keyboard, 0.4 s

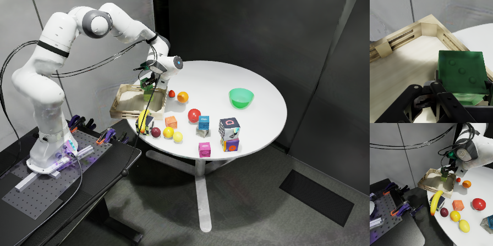R -219 916 1419, -56 68 47, 64 0 77, 49. Camera 1039, 1 65 76, 100 -1 0

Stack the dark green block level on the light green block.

> f12 x40
